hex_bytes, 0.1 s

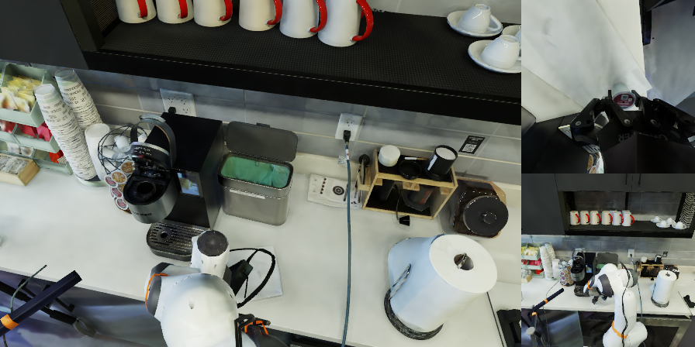R -164 1002 404, -18 98 11, -52 0 -85, 50. Camera 1029, 1 76 65, 100 -1 0

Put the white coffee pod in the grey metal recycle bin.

7FD7FF7DB800800800E39
